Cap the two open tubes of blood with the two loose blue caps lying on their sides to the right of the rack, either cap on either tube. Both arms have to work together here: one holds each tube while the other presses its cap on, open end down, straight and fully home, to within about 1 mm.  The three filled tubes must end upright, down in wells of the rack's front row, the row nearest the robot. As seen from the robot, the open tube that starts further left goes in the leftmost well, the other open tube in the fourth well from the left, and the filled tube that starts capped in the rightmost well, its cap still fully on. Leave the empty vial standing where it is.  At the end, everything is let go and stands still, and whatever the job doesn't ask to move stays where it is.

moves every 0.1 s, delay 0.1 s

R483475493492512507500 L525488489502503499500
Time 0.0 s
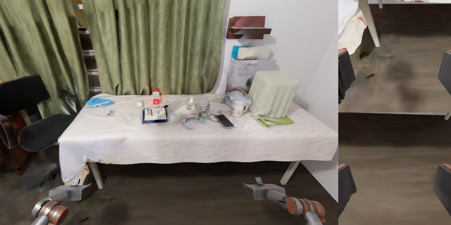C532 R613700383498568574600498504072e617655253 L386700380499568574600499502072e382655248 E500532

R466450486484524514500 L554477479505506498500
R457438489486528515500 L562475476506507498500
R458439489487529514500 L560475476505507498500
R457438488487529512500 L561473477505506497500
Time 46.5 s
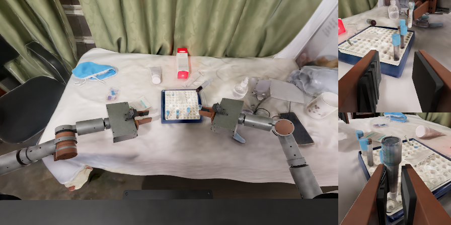C558 R536639339416531544546500589011e623640238 L483636332590527535536502407027e350628268 E500558

R499506499
hold
hold
hold
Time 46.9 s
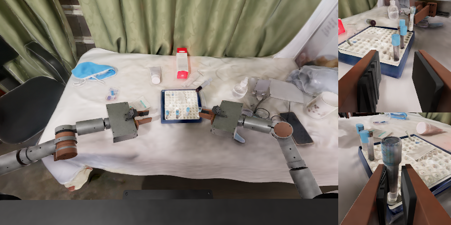C558 R536641339416531544546500589011e623640236 L483636332590527535536502407027e350628268 E500558

R499502500
R498504499
R499505499
R500505500
R500506500
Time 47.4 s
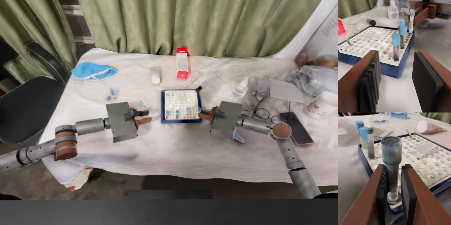C558 R536643338416531544546500589011e622640236 L483636332590527535536502407027e350628268 E500558

R500506500
R500506500
R500506500
R500504499
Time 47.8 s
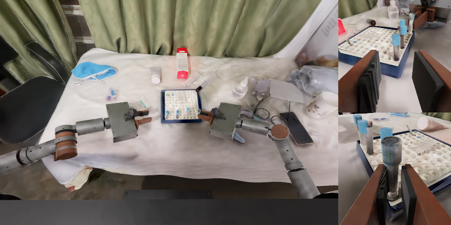C558 R536645339416531544546500589011e622640235 L483636332590527535536502407027e350628268 E500558

hold
hold
hold
hold
R500500500499500500516
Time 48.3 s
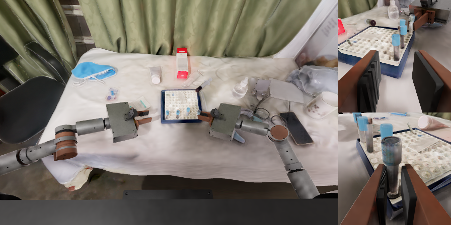C558 R536646338416531544546500589011e622640235 L483636332590527535536502407027e350628268 E500558

R500500500499500500516
R500499501500500500505
hold
hold
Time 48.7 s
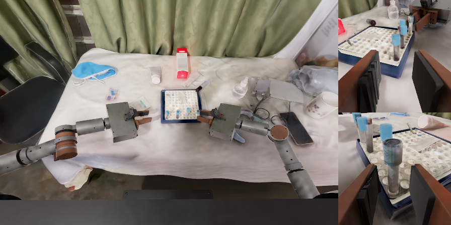C558 R536646338416531544546501589027e622640235 L483636332590527535536502407027e350628268 E500558

hold
R506499497
R512498495
R520493490
R527488486
R530482485
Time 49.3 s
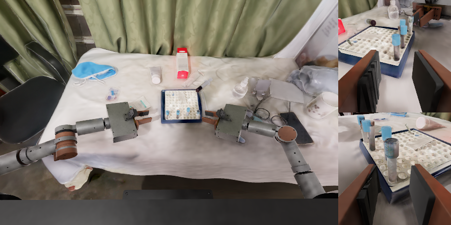C558 R542643335416531544546501589027e627639232 L483636332590527535536502407027e350628268 E500558

R531476485
R520483490
R510493495
R504497498
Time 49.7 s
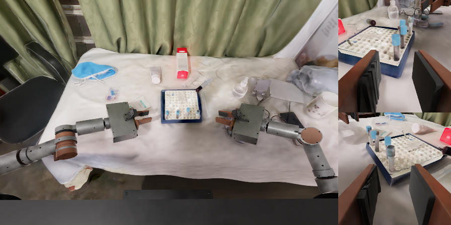C558 R553635330416531544546501589027e637636228 L483636332590527535536502407027e350628268 E500558

hold
hold
hold
hold
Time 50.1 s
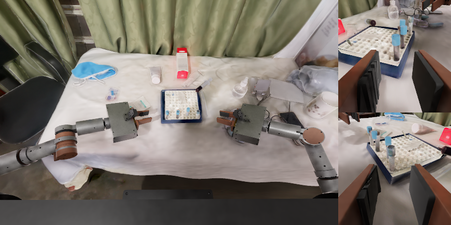C558 R553635330416531544546501589027e637636228 L483636332590527535536502407027e350628268 E500558

hold
hold
hold
hold
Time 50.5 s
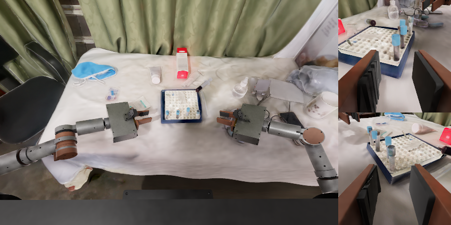C558 R553635330416531544546501589027e637636228 L483636332590527535536502407027e350628268 E500558

hold
hold
hold
hold
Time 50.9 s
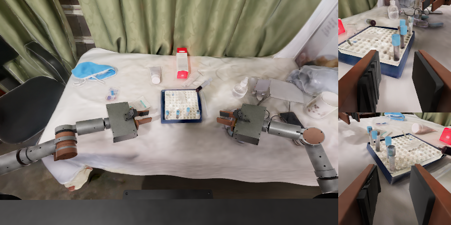C558 R553635330416531544546501589027e637636228 L483636332590527535536502407027e350628268 E500558

hold
hold
hold
hold
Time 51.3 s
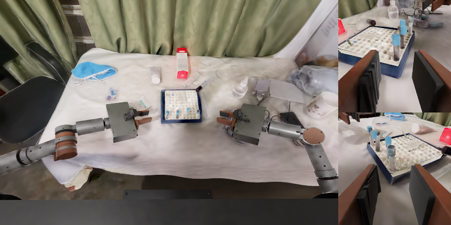C558 R553635330416531544546501589027e637636228 L483636332590527535536502407027e350628268 E500558

done
